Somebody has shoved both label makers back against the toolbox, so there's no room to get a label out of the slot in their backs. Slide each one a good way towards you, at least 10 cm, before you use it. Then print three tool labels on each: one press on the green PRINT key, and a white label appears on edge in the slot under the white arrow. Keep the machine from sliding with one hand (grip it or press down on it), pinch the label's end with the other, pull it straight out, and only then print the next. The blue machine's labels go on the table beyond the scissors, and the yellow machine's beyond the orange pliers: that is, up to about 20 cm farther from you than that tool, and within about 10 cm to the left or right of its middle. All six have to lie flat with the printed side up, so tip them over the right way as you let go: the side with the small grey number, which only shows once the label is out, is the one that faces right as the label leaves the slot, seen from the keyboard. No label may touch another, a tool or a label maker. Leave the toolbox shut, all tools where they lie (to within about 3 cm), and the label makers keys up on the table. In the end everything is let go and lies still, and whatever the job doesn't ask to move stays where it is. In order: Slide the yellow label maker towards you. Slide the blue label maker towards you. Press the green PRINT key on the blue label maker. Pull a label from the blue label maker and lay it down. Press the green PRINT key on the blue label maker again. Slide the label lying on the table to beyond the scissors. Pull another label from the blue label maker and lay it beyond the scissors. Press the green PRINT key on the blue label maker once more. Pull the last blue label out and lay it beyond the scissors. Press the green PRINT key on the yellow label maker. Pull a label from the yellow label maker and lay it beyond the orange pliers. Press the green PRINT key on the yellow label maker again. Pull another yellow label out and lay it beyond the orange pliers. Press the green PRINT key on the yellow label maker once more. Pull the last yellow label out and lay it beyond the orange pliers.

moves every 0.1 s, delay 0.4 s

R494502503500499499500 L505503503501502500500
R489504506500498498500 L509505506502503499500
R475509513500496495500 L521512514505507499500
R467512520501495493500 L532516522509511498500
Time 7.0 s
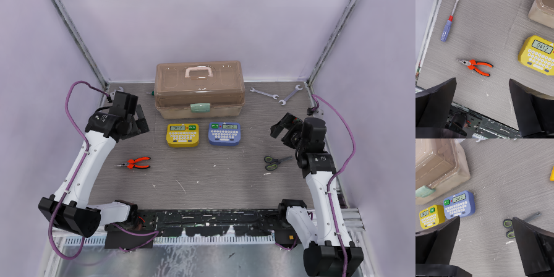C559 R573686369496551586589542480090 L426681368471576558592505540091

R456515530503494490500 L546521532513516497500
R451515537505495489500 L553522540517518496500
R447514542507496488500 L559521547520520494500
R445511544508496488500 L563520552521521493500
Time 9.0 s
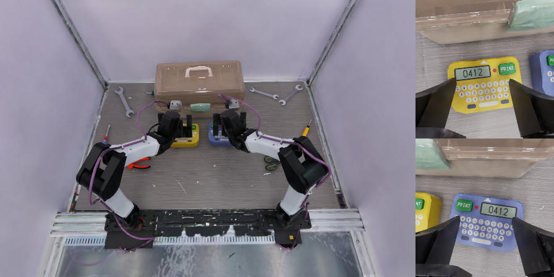C559 R521719399486556582599507513090 L468719399514554583599493488091

R501494508503501501500 L501496505503501499500
R501496506 L501497503
R499497503 L501499502
R499497502
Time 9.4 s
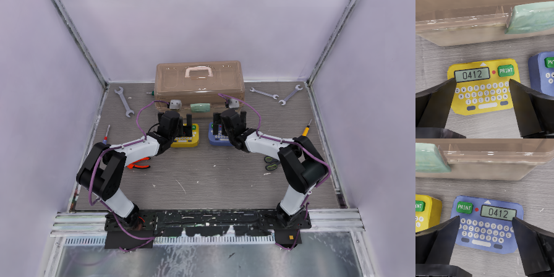C559 R521718400486554583599507513090 L469718400515553584599492488091

R499497502
R499497501
R500497501
R500498501
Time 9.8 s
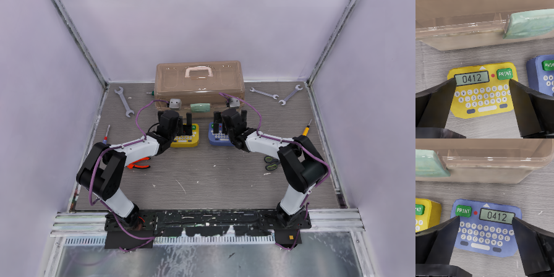C559 R522717401486553584599507512090 L469717401516551585599491487091

R500498501
hold
hold
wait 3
R501501504500501499489 L500501504500499500490
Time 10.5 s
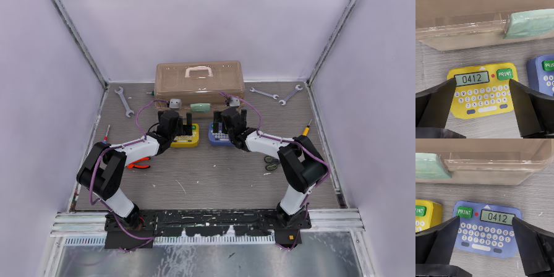C559 R522717402485552584599508512090 L469717401516551585599491487091

R501502509500501499489 L500502508500499500490
R501504518499501499470 L500503517500499500472
R502508524499501499477 L502501526501500500478
R502510527499501499463 L504495535503500499465
R501512526498500500478 L507491538504501498478
R498516520499499500478 L507495532505501498476
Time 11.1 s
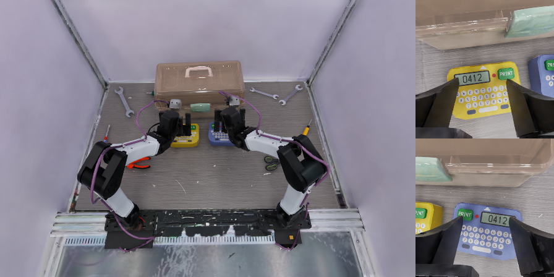C559 R521716403486551585599507512077 L469719401515552584599492487078

R496518515499498501492 L507500527505501498489
R495523506499497501495 L507506519505501498493
R494524503500497502500 L507507515505501498500
R493521496496497503500 L506509507501501498500
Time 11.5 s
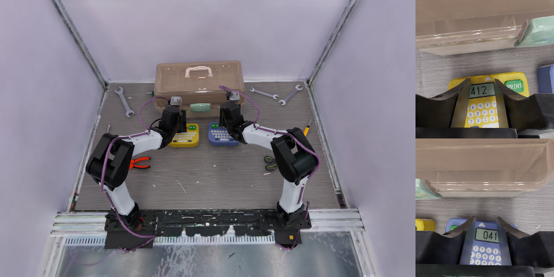C559 R523719412491552585600506507036 L468723409513554583599493489039

R494520488492497503500 L505513499496501499500
R496521477484498503500 L503514488489501499500
R496521469479498503500 L503516480483501499500
R495519461474499503500 L503519469476501500500
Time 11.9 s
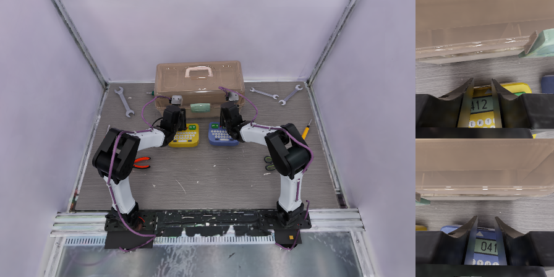C559 R523725415491553584600505507030 L468727413514552584599492489031

R495520451470498503500 L503521458471501500500
R496521439467498503500 L502523445466501500500
R497523429465497503500 L501525435463501500500
R500523422469496502500 L503524427466501500500
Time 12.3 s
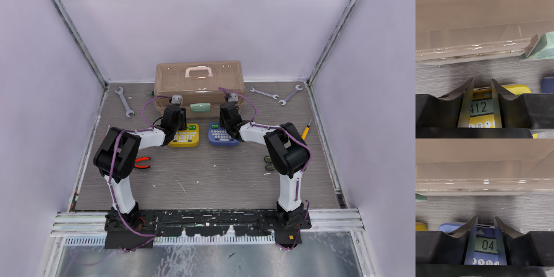C559 R523727414491559580600507507030 L469727414514554583599491489031

R502522418474495501500 L505524423470501501500
R501522429479495500500 L504521434477502502500
R502522428482495499500 L505519434481502502500
R503521431484495498500 L505515437484501502500
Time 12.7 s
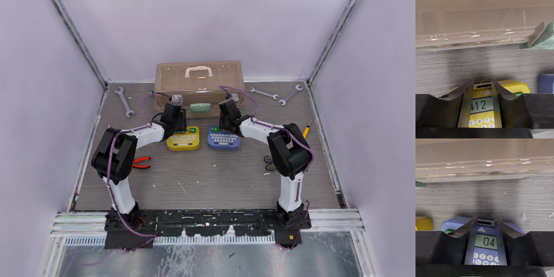C559 R522728407489571569599511504030 L469728408515567572599487492031

R506519426485495498500 L506510435487500502500
R506517422485495498500 L508505435489500501500
R507516423485495498500 L508503438490499501500
R508516425486496498500 L505502441491497501500
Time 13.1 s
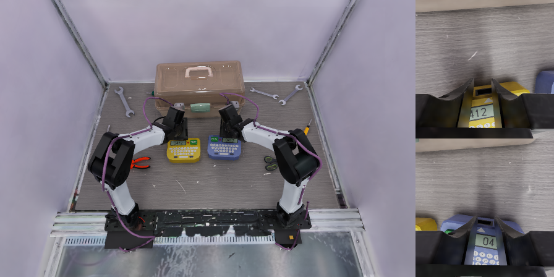C559 R522728394486578562599513505030 L471732394516578561599486492031

R509516430487497498500 L502502448493496502500
R509516435488498498500 L498502452495496502500
R509516445489499497500 L495501462496496502500
R510516454490500497500 L493501470496496502500
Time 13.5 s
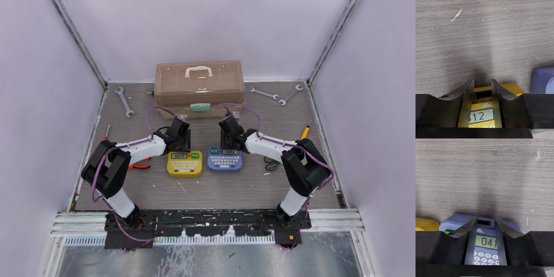C559 R522729378484580558599514509030 L475733377518582554598485490031

R511516465490500496500 L493500480497496502500
R513516472491501496500 L493501486497497503500
R513508477491500496500 L493494490497498503500
R513501480490500496500 L493486493496498503500
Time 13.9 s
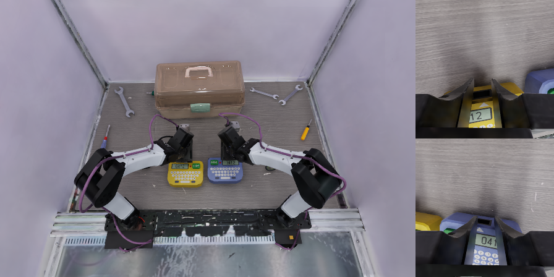C559 R521729366480582554598515512030 L477734366518584552598484490031

R512485485489500496500 L494471498495498502500
R509470490489499497500 L496456504495498502500
R507466494491499498500 L499452507497499500500
R507470494492499499500 L498455506
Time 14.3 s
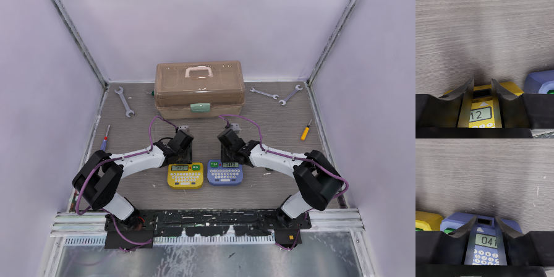C559 R521729364481582554598515512030 L477733364517584551598485492031

R521485488490499496500 L502471496496499500500
R533495486488500493500 L509483489495498500500
R545498487488501492500 L521488486494497499489
R549497488488501491500 L529492485494495498489
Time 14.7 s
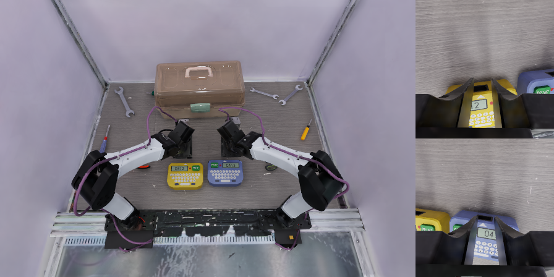C559 R521720366482584551598515510030 L477724367516586549599485494031

R549494488489501492500 L534494484493494498492
R536494488490499494500 L525495488495493498500
R531495487491498495505 L527494488495491498492
R528496486491498495505 L531493487495490497492
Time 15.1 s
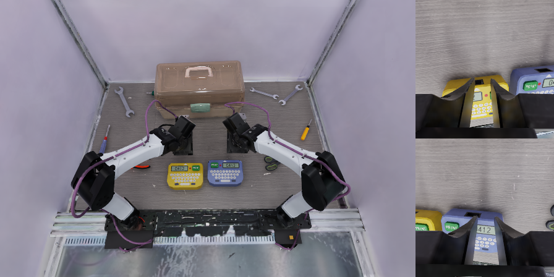C559 R530717367489588545599510505030 L480719366517587547599484495024

R524496487492498496500 L532492488495490497494
R516496487493498498500 L534493487495490497494
R507496487495497499500 L530493488495489498495
R502497487496497501500 L529493489495490498500
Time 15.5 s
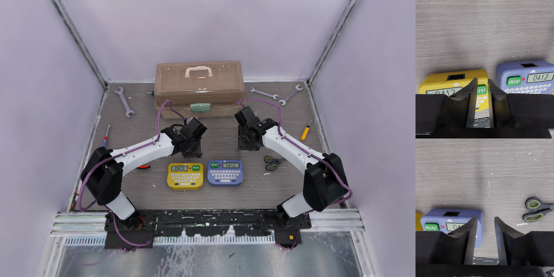C559 R542716368497592540600503501032 L490719362518589542598481499016

R500498487496498501500 L521494491496492499500
R500497488496498501500 L514497490497493500496
R500497488497499501500 L510500490497493501500
R500497490497499501500 L511501489498494501500
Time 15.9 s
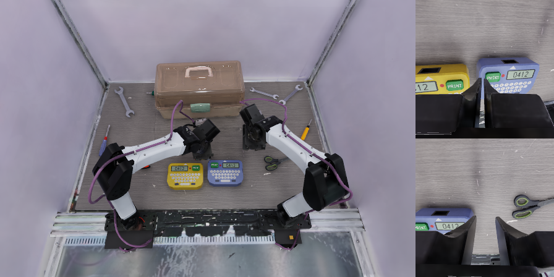C559 R547716368500593537600499501034 L501719359519590539597477506005

R499498493 L511501490498495501500
R499500496 L509500492499495500500
R499502498 L506497495500496500500
L504498496501496500500
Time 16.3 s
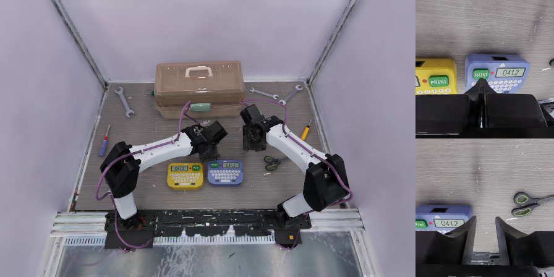C559 R547715366500594535600500502034 L507719357519591537596476511000

L503500496501497501500
L502503495
L501504496
L500504497
